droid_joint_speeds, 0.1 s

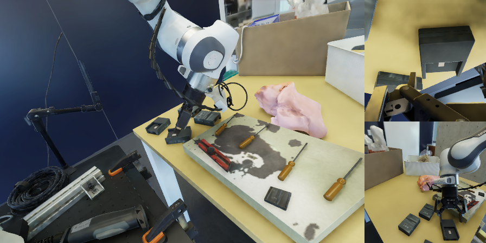R joints -32 53 41 -100 -9 116 -127, 521 134 53, -46 37 -81, -67 -74 4, 87. Camera 294 -361 377, 39 78 -49, 81 -55 -22

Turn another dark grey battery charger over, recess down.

[0.00, 0.01, -0.02, -0.01, -0.03, 0.00, -0.03, 0.00]
